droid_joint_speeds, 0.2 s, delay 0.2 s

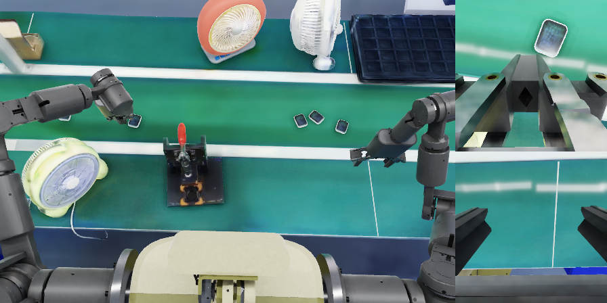R joints -50 60 87 -106 41 140 17, 401 -424 141, 2 -1 -100, -1 -100 1, 78. L joints -22 72 50 -81 -109 52 -59, 556 349 82, 17 10 -98, 13 -99 -8, 0. Camera -31 9 1236, 39 0 -92, 2 -100 1

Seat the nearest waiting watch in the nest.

[0.00, 0.00, 0.00, 0.00, 0.00, 0.00, 0.00, 0.00, 0.04, -0.06, 0.00, -0.05, 0.14, -0.18, 0.16, 0.48]
